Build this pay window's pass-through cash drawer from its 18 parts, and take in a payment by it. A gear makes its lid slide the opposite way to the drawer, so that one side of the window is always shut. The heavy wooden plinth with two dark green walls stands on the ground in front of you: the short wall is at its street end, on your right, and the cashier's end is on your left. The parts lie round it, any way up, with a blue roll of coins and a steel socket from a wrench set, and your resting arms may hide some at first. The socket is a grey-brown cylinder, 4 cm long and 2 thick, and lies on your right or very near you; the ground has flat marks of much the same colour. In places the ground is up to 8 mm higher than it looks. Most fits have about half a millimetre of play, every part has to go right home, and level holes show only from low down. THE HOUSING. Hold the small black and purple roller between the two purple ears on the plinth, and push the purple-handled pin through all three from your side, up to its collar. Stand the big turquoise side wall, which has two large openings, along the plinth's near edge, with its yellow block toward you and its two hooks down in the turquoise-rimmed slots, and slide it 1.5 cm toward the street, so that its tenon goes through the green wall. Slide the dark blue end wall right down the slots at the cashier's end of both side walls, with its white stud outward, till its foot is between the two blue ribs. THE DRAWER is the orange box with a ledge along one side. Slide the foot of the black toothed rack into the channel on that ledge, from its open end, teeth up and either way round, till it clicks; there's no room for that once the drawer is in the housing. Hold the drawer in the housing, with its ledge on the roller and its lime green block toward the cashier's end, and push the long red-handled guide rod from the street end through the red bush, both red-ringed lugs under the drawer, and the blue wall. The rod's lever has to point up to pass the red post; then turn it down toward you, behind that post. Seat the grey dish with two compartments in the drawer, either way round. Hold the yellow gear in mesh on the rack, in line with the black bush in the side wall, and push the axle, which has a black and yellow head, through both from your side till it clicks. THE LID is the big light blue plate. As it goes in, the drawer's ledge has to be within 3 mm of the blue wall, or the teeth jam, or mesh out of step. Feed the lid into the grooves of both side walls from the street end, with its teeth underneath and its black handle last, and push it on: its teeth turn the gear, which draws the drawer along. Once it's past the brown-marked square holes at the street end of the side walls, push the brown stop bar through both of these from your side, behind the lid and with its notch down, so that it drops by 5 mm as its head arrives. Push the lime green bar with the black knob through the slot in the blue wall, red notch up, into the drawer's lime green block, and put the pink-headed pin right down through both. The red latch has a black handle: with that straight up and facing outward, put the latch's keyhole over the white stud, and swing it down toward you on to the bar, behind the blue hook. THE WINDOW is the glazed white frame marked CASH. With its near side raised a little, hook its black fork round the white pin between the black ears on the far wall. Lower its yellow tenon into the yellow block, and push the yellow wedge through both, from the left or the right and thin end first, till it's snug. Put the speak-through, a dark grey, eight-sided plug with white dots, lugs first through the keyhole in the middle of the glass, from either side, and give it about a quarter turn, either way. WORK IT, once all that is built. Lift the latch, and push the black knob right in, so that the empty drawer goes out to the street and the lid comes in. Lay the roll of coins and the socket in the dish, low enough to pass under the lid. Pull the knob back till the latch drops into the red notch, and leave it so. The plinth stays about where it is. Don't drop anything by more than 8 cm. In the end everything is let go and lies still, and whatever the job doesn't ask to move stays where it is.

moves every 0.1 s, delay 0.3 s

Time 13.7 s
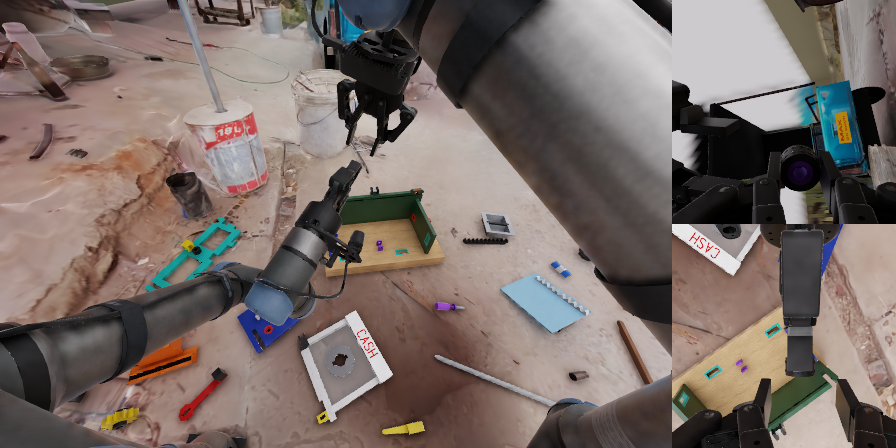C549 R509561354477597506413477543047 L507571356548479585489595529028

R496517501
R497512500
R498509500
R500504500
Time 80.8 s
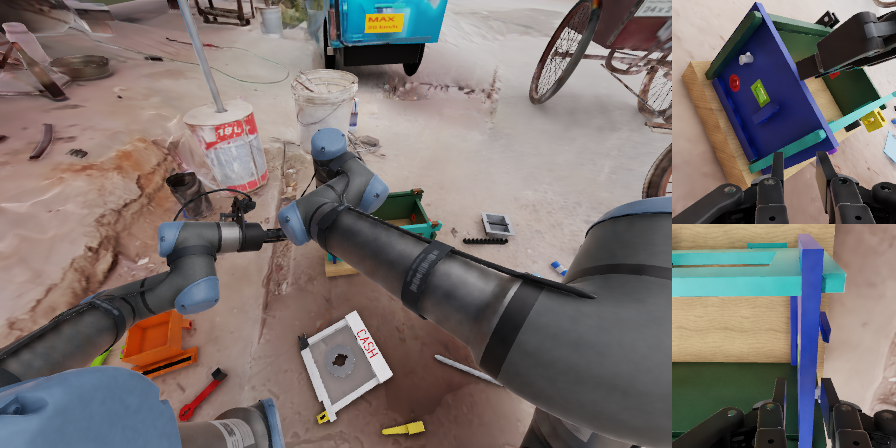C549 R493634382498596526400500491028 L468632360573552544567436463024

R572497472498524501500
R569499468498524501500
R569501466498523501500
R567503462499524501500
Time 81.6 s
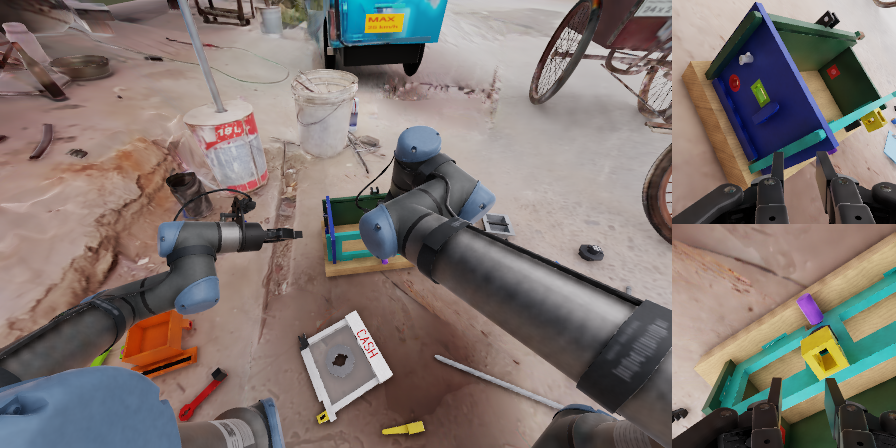C549 R543630360509598520412498548031 L468632360573552544567436463024

R559512451499524500500
R556514448500524500500
R554515448499525499500
R551518446500525499500
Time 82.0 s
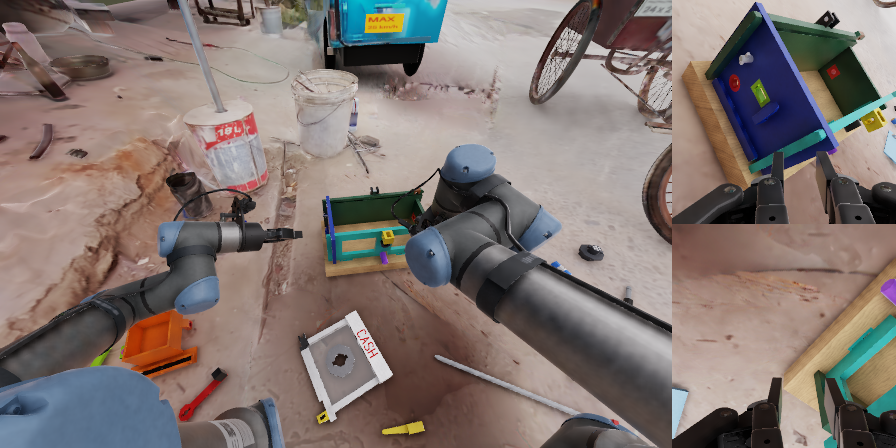C549 R566633344514598514431499572031 L468632360573552544567436463024

R549519444499525499500
R546522442500525499500
R544523442500525499500
R540526440500525499500
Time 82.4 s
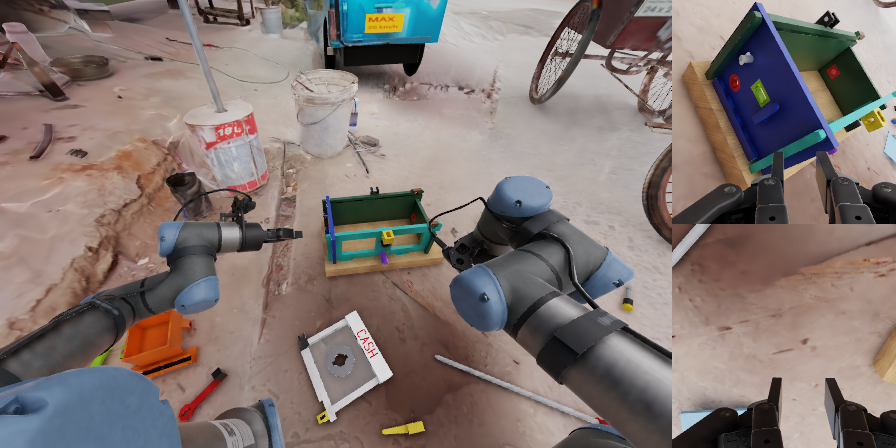C549 R586639324518598509457500590031 L468632360573552544567436463024

R538527439500525499500
R535529438500525498500
R533531438500525498500
R529533438500525497500
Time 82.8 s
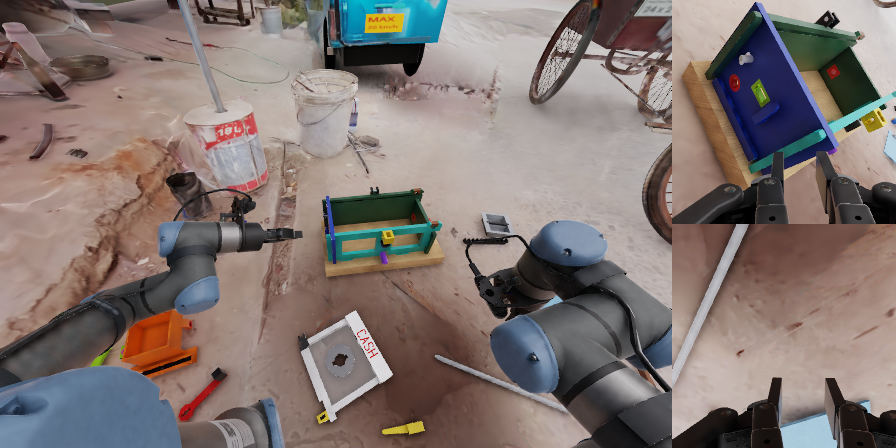C549 R602647303521598502488500599031 L468632360573552544567436463024

R527535439500526498500
R520529450500521498500
R516524460500517498500
R507513479500508499500
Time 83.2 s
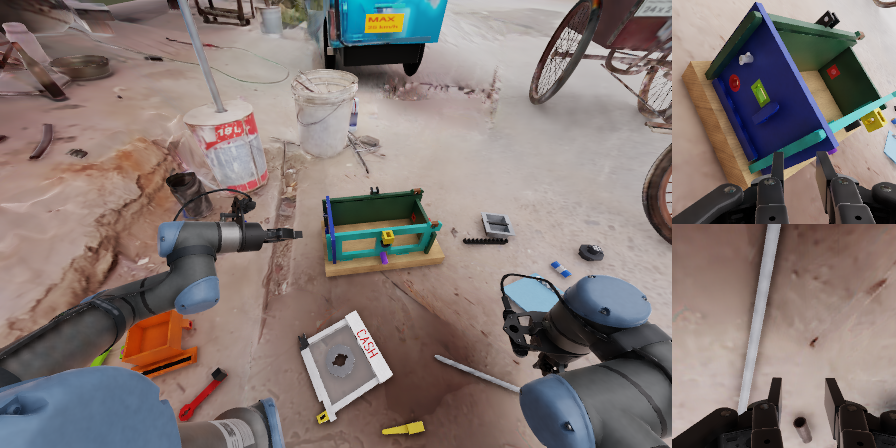C549 R614659280523597495520500598031 L468632360573552544567436463024

R503506491500504499500
hold
hold
hold
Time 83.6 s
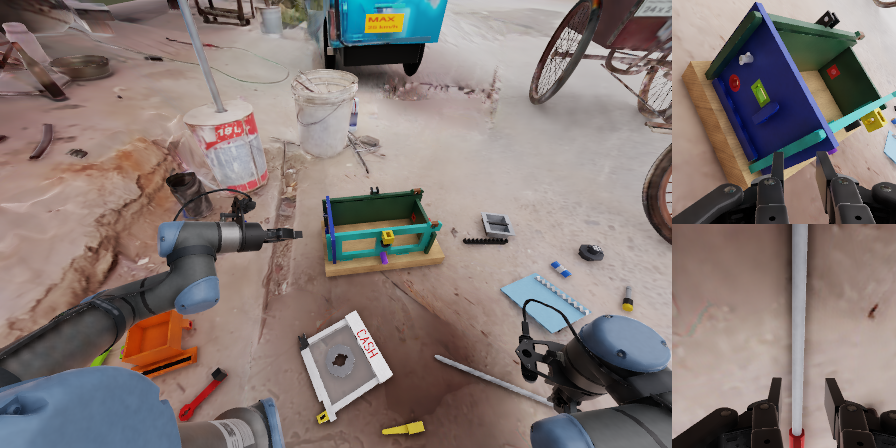C549 R619667267524597491538499592031 L468632360573552544567436463024

hold
R499499498502500508500
R496498497504500515500
R496495499506500518500
R497493503508500516500
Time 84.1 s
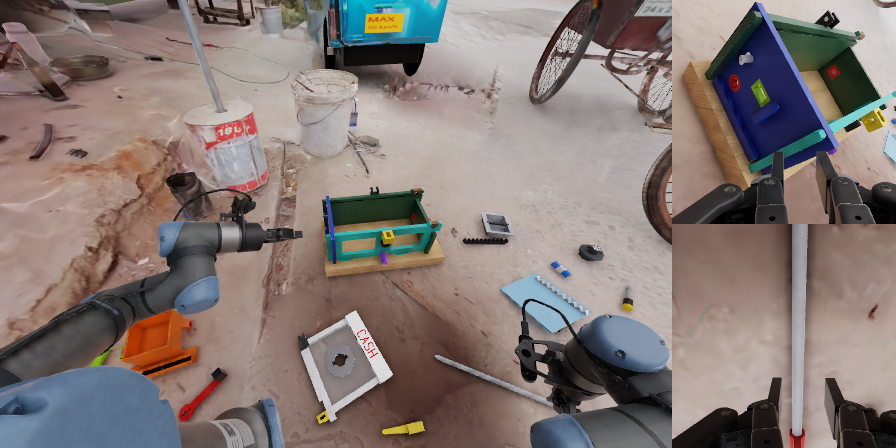C549 R619667267523597491538499592031 L468632360573552544567436463024

R500495503506500510500
R500497502503500504500
hold
hold
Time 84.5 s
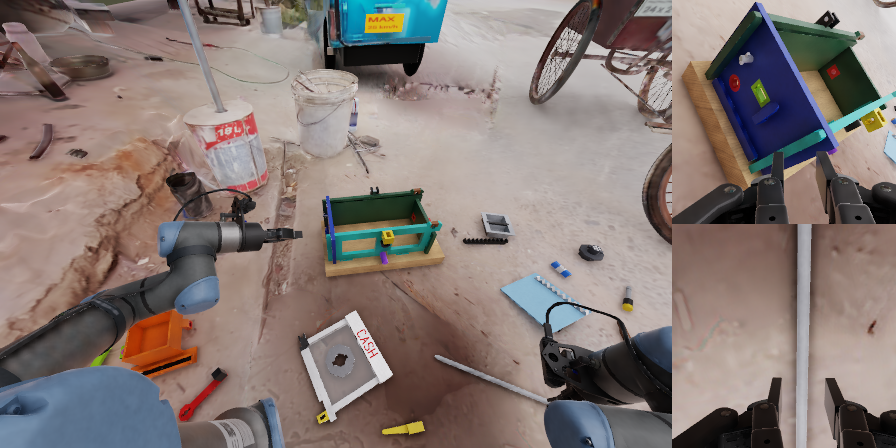C549 R618665267503600499538500592031 L468632360573552544567436463024

hold
hold
hold
hold
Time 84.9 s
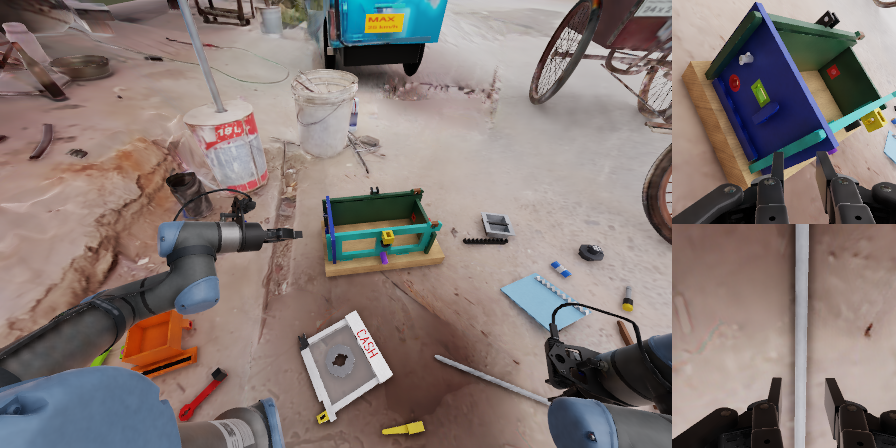C549 R618665267502600500538499592031 L468632360573552544567436463024

R508503496496500493500
R515506491492500486500
R519505491492500482500
R518502493494500483500
R511501497497500490500
R505501499498500496500
hold
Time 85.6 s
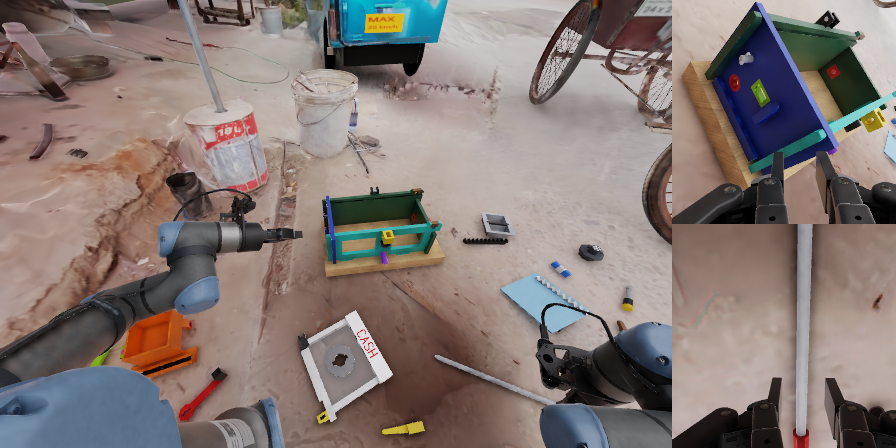C549 R623666265518598492538500592031 L468632360573552544567436463024

hold
hold
hold
R490501502503500508500
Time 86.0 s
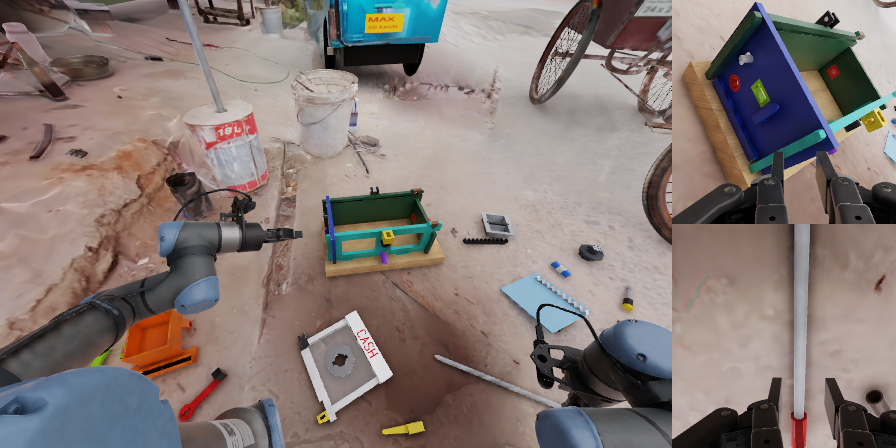C549 R625666264524597490538500592031 L468632360573552544567436463024

R481501505506500516500
R478499508508500519500
R482497510508500517500
R490498506505500510500
R496499503502500504500
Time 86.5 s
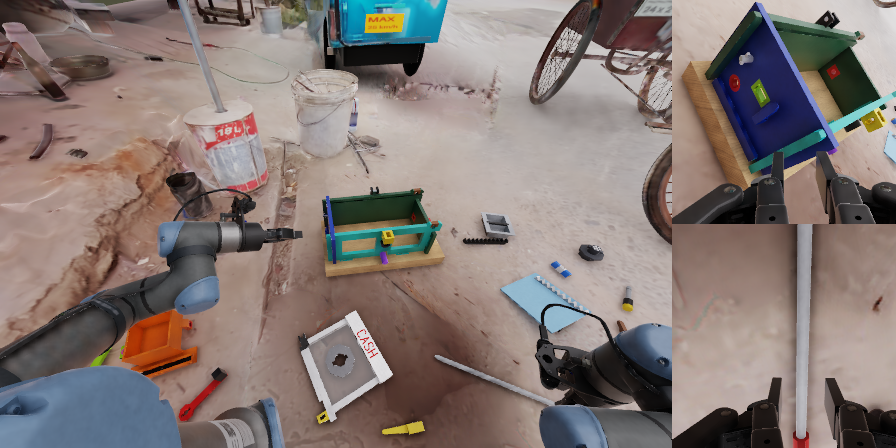C549 R621666266512599495538500592031 L468632360573552544567436463024

hold
hold
hold
hold
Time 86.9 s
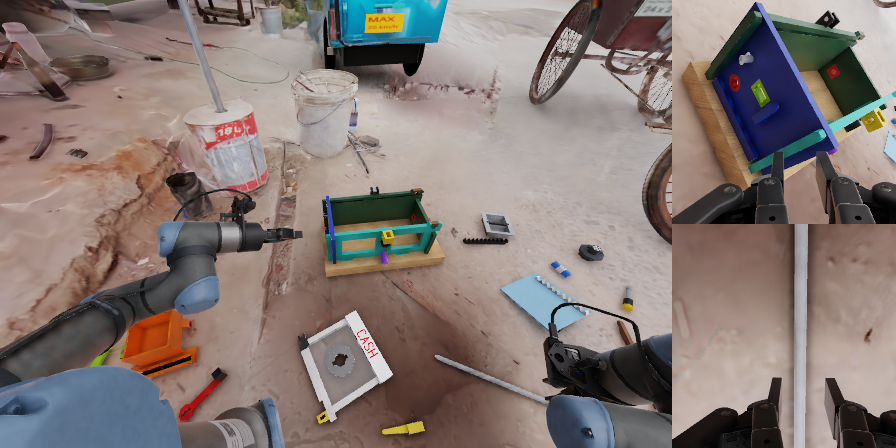C549 R617666268500600500538500592031 L468632360573552544567436463024

R501509499
R501519499
R501526499
R500526499
R500527499
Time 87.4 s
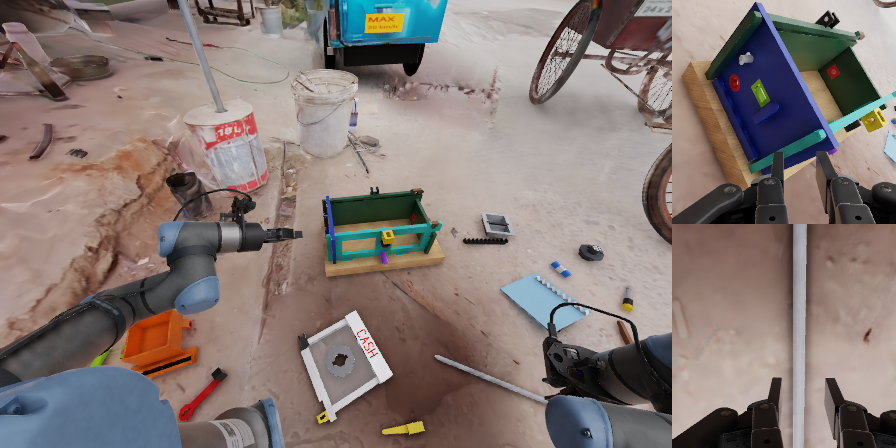C549 R617667268500600500538499592031 L468632360573552544567436463024

R500528499
R500524499
R500521499
R500515499
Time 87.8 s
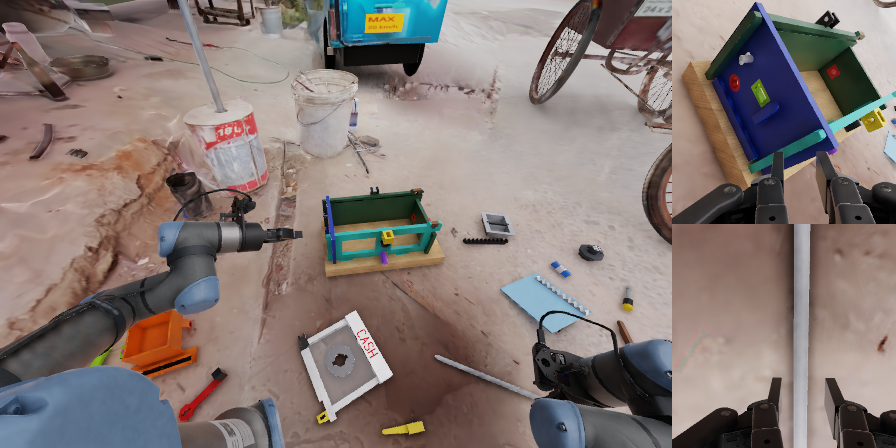C549 R617677268500600500538499592031 L468632360573552544567436463024

R500511499
R500506499
R500504499
R500502499499500500468
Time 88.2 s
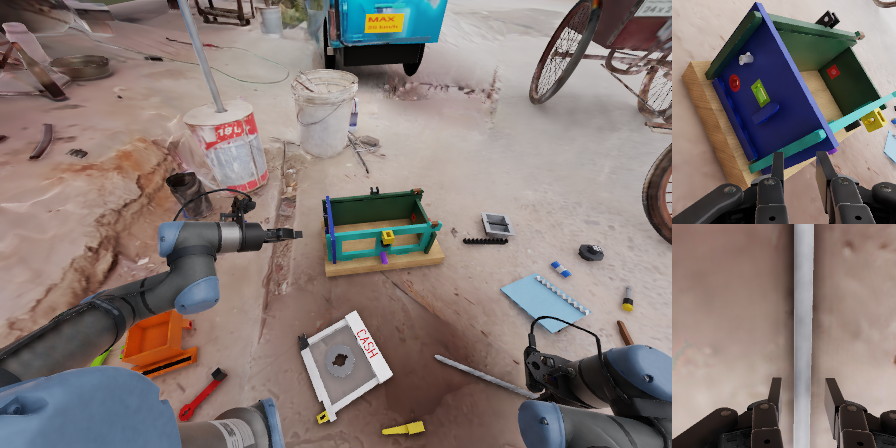C549 R617684268500600500538500592031 L468632360573552544567436463024

R500501499499500500468
R500501499500500500468
R500500500500500500483
R500500500500500500487
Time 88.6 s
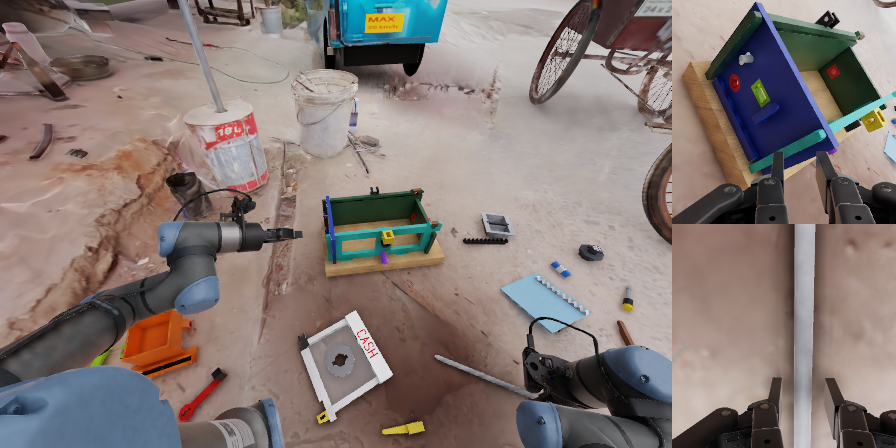C549 R617685268500600500538500592024 L468632360573552544567436463024

R500500499500500500487
R500500500500500500487
hold
hold
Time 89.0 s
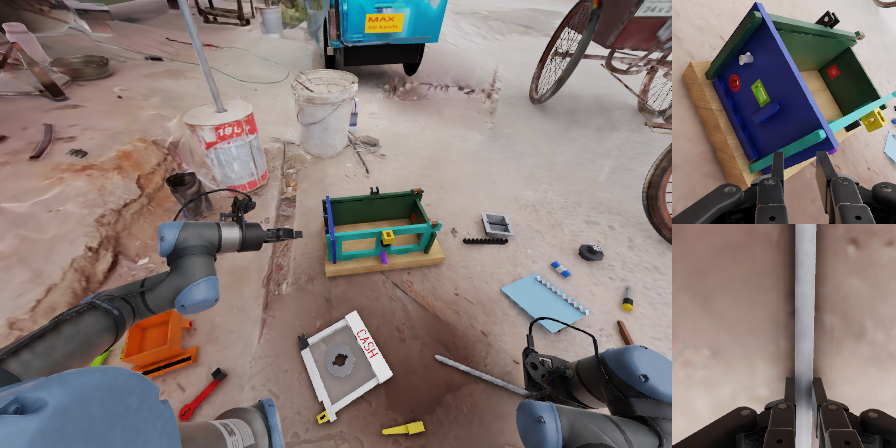C549 R617685267500600500538500592012 L468632360573552544567436463024

hold
hold
R500476501
R500451503
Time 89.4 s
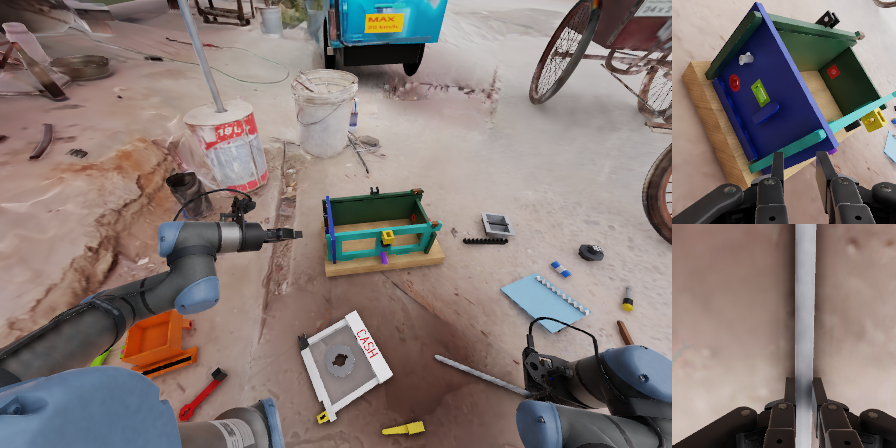C549 R617685267500600500538500592012 L468632360573552544567436463024

R503435521502498500490
R505439536502496500490
R506442547502495500490
R506443548502495500490
R506447552502495500490
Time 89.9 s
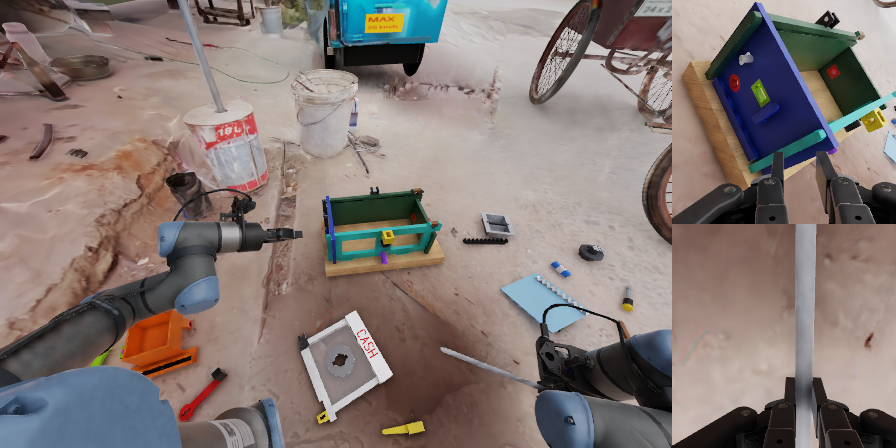C549 R618668271500600500537500593012 L468632360573552544567436463024

R507452556502494500490
R508461562502494500490
R509467566502493501490
R509474569502493501490
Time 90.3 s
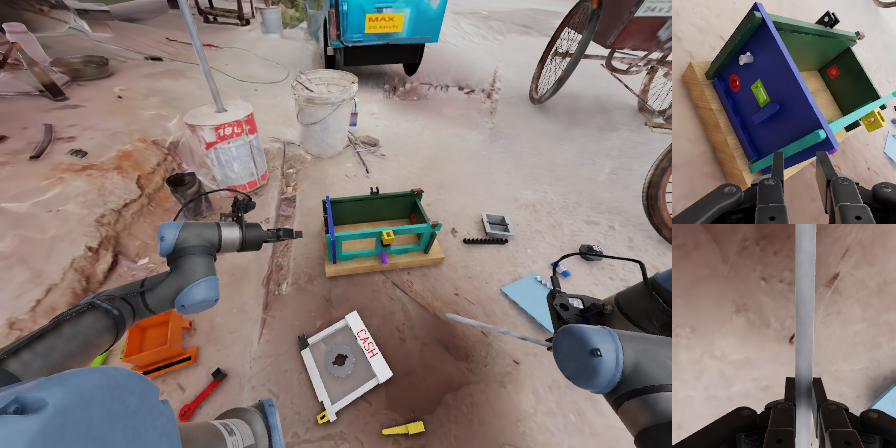C549 R620648290500600503531497595012 L468632360573552544567436463024

R509477570502493500490
R510482572503493500490
R510484573503493500490
R510488574503493500490
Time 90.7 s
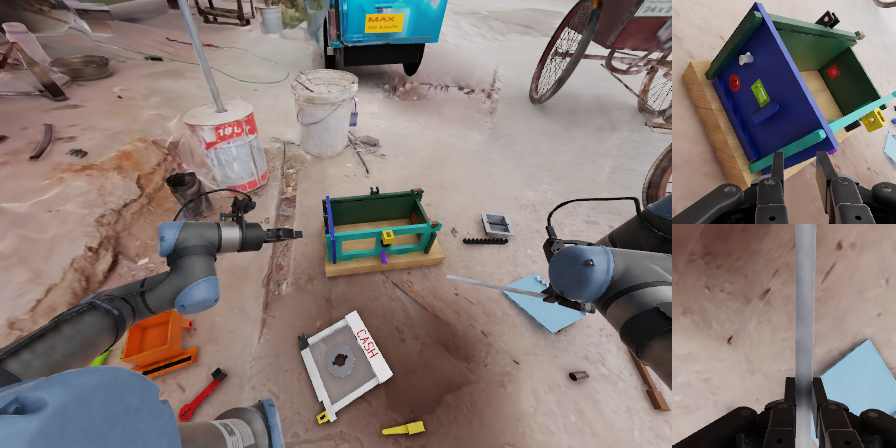C549 R623636314499600505523495597012 L468632360573552544567436463024

R510491573502493499490
R509496575503493499490
R509499574503493500490
R509504575503493500490
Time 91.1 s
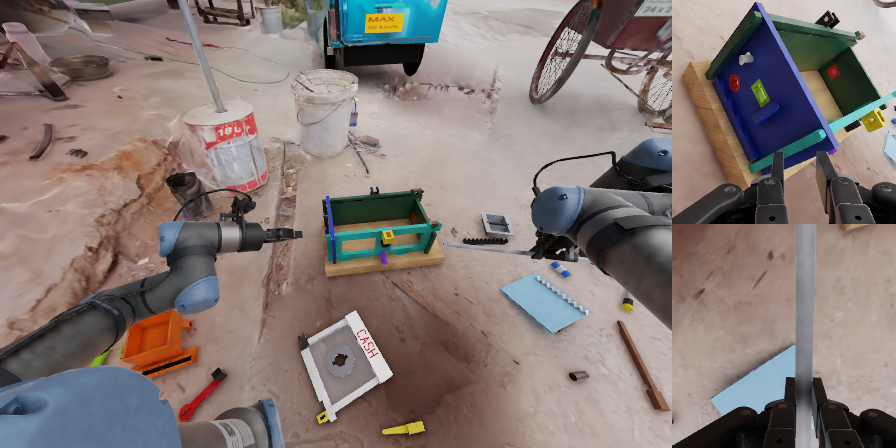C549 R627630341499600509514491599012 L468632360573552544567436463024

R509507574502492500490
R510513573502492499490
R509516573503492499490
R508521572503493499490
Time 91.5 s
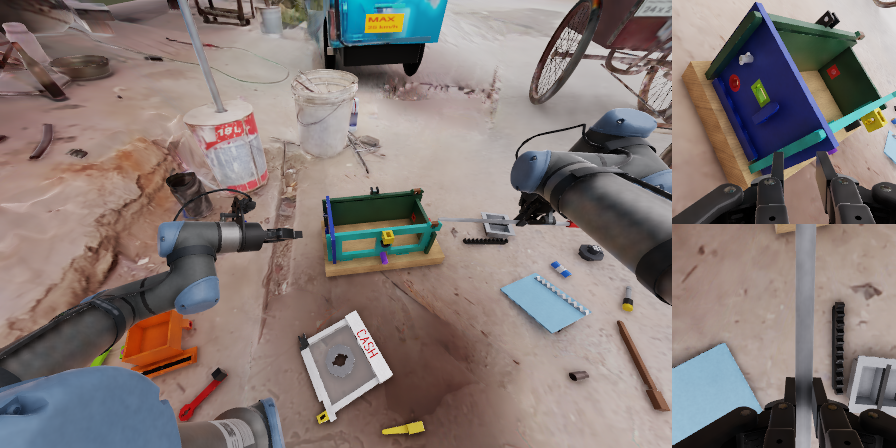C549 R630630369499599512505488599012 L468632360573552544567436463024

R507523571503493500490
R506536562502493500490
R505547554502494500490
R503557532501496499490
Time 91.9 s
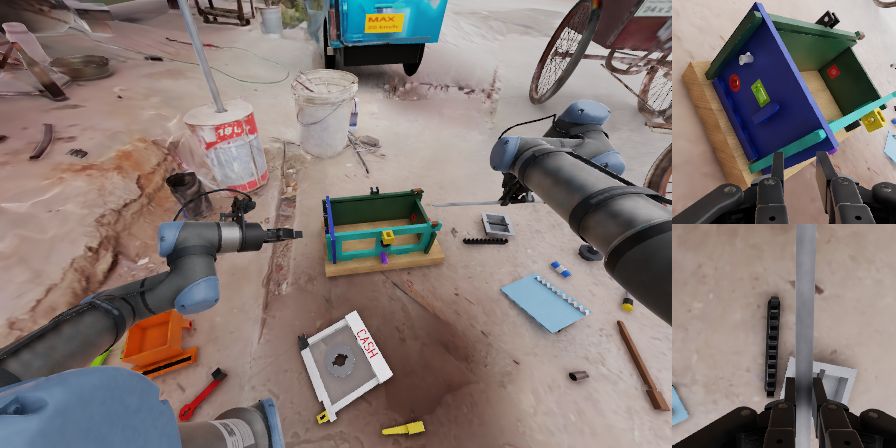C549 R633636396498599515495485599012 L468632360573552544567436463024

R501558517
R500550503
R500540501
R499521499
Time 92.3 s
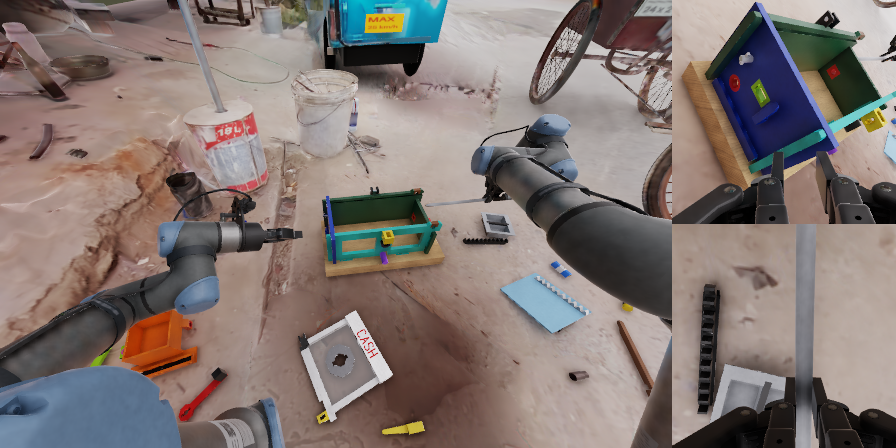C549 R635653413498598517489482598012 L468632360573552544567436463024

R499509499
hold
hold
hold
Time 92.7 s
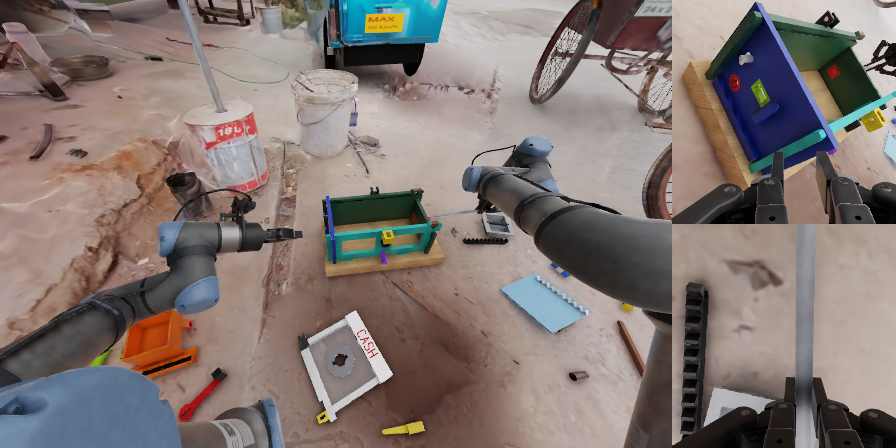C549 R635666413498598517488483598012 L468632360573552544567436463024

R496499500
R492499499
R493498499
R495498500
R497498500
R496498500
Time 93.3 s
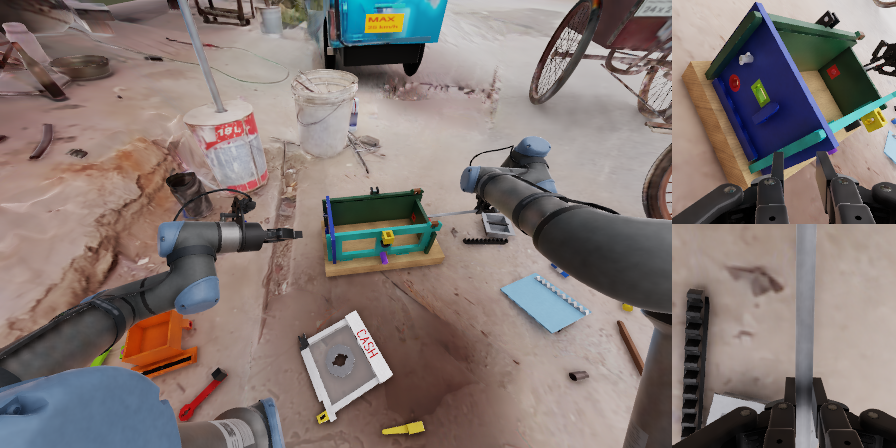C549 R633666413498599517488483598012 L468632360573552544567436463024

R496498500
R495498500
R496498500
R496498500
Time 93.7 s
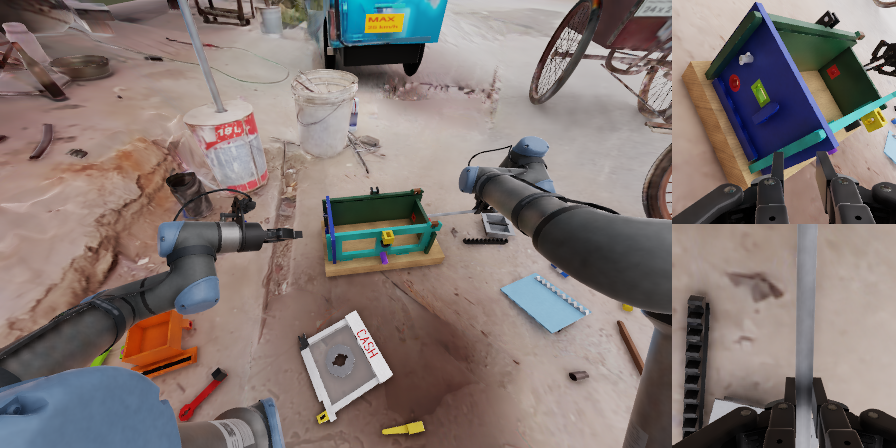C549 R632666413498599517488483598012 L468632360573552544567436463024

R496498500
R493498499
R491498499
R489498499
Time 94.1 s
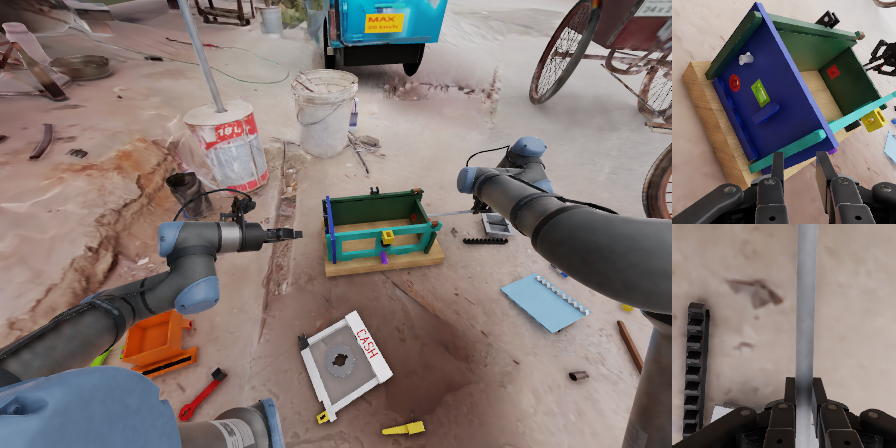C549 R630666413498599517488483598012 L468632360573552544567436463024

R489498499
R489498499
R491498500
R491498500
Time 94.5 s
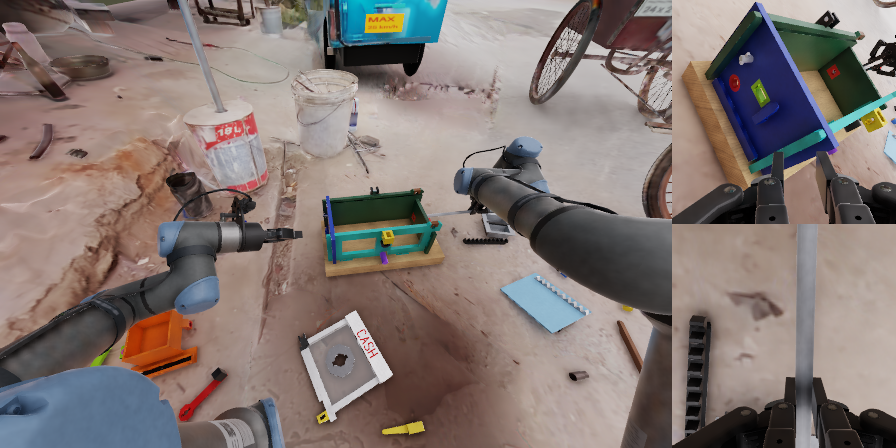C549 R627666412498599517488483598012 L468632360573552544567436463024

R491498499
R489498499
R490498499
R489498499
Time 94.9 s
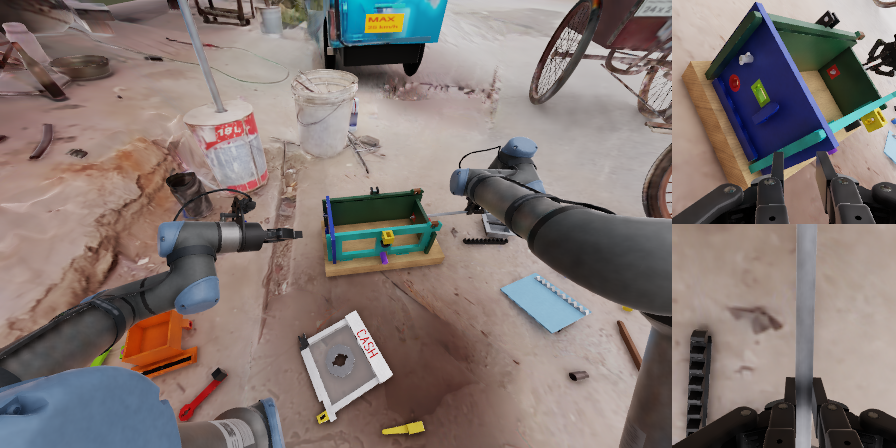C549 R623666412498599517488483598012 L468632360573552544567436463024

R492498499
R495498500
R499498500
hold
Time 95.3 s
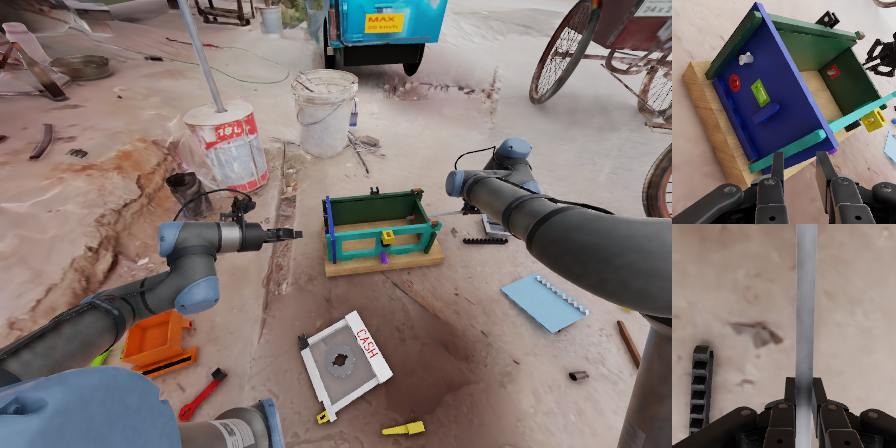C549 R620666412498599517488483598012 L468632360573552544567436463024

hold
hold
hold
hold
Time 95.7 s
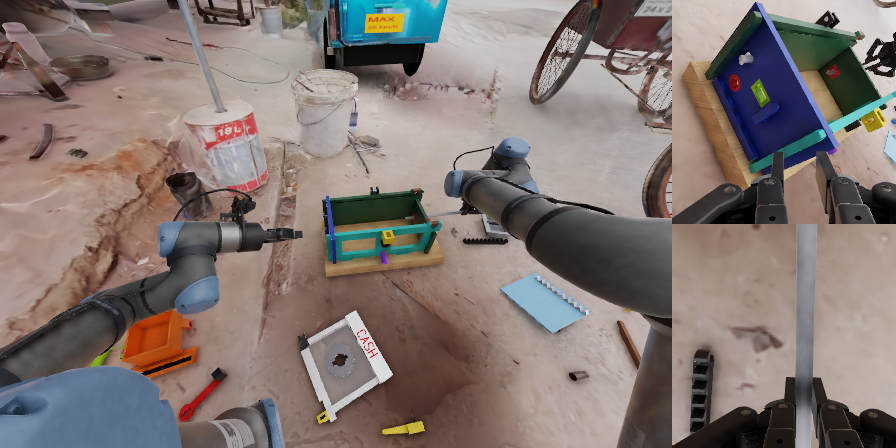C549 R619666411498599517488483598012 L468632360573552544567436463024

hold
R500500500500500500514
R500500500500500500513
R500500500500500500513
R500500500500500500507
hold
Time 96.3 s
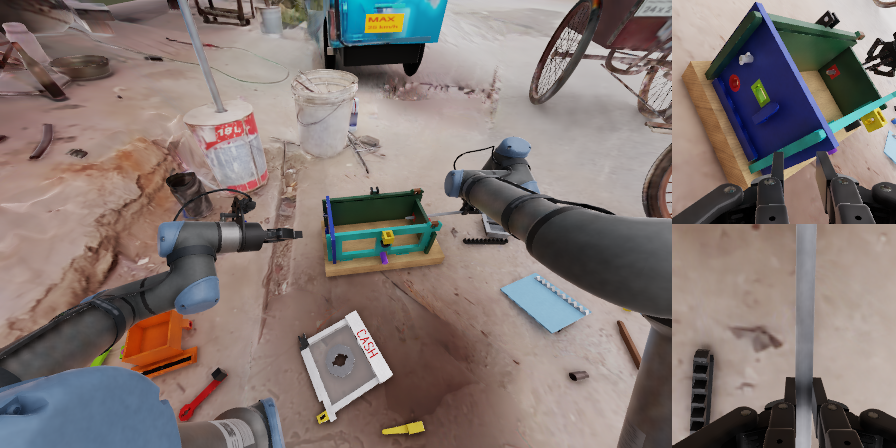C549 R619665411498598517488483598015 L468632360573552544567436463024

hold
R500483497 L479506501504500508500
R501466494 L457512501508500516500
R501458493 L435517497511502524500
R501463494 L430518493510503526500
